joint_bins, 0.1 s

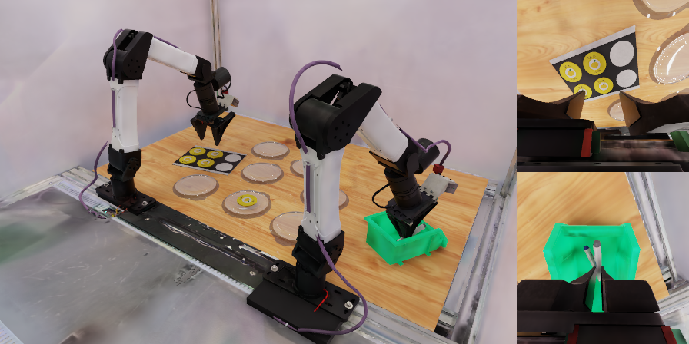R joints -19 84 42 -20 9 9, 275 -419 39, 38 -29 -88, -51 -86 6, 11. L joints -4 100 73 -47 0 0, 345 279 88, 27 -2 -96, -7 -100 1, 74. Camera -532 -560 621, 71 51 -49, 59 -81 0

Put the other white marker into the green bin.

128 128 128 128 128 128 13 128 128 128 128 128 128 222
